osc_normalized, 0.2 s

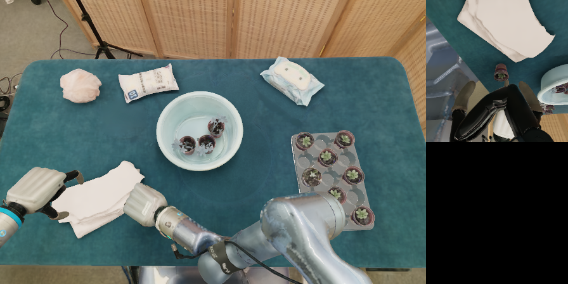R 324 152 91, -22 13 -97, 50 87 0, 67, tips -22 86 128, -36 141 144, -29 81 87, -42 78 75, -55 82 61. L 359 327 177, -18 -49 -85, 94 -33 0, 70, tips 33 79 128, 49 139 137, 46 76 89, 53 76 66, 69 76 56. Camera 209 -26 859, 37 0 -93, -6 -100 -2

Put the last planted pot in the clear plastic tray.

[-0.013, 0.032, -0.019, -0.007, 0.001, 0.017, -0.44, 0.000, 0.000, 0.000, 0.000, 0.000, 0.000, 0.000, 0.000, 0.000, 0.000, 0.000, 0.000, 0.000, 0.000, 0.000, 0.000, 0.000, 0.000, 0.000, 0.000, 0.000, -0.55, 0.000, 0.000, 0.000, 0.000, 0.000, 0.000, 0.000, 0.000, 0.000, 0.000, 0.000, 0.000, 0.000, 0.000, 0.000]
